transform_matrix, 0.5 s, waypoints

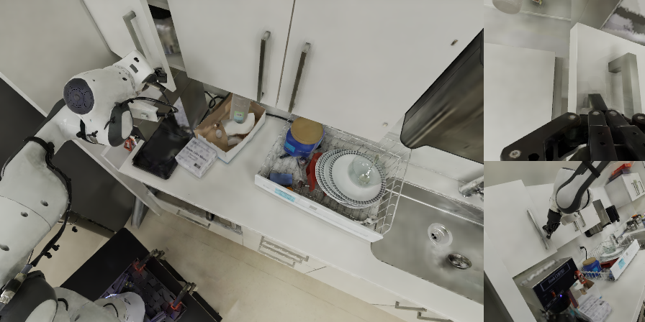R 647 309 575, 73 36 -58, -44 90 -1, 0. Camera 338 -293 1185, 34 29 -89, 64 -77 -1
matrix: -0.520 -0.444 0.730 0.647 -0.266 0.896 0.356 0.309 -0.812 -0.009 -0.584 0.575; gripper: 0.000

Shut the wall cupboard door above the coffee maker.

matrix: -0.519 -0.470 0.714 0.701 -0.274 0.882 0.382 0.324 -0.810 0.003 -0.587 0.568
